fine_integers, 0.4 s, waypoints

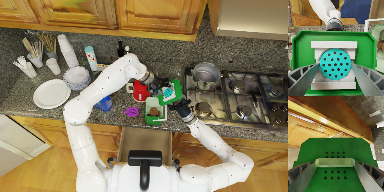R 480 -146 265, 47 63 62, 2 69 -72, 64. L 477 -122 288, 1 -70 -72, 2 72 -70, 59. Camera -104 6 1113, 55 1 -83, 3 -100 1
47980,-14599,26489,-7876,4523,-2124,6386,47697,-12161,28788,227,28994,-11740,5908

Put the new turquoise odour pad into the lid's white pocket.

47980,-14599,26489,-7879,4519,-2117,2261,47697,-12184,28798,214,28989,-11789,2358
